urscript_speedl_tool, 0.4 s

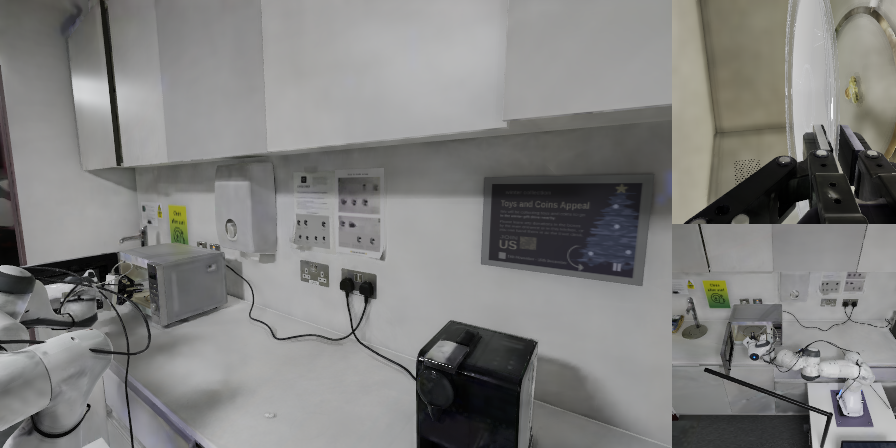R -843 440 1370, 47 18 86, -9 98 -16, 12. Camera 554, 0 13 99, 100 1 0

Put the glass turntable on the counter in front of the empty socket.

speedl(in_tool([-0.001, 0.000, 0.000, 0.00, 0.00, 0.00]), a=5)
rq_move(255)
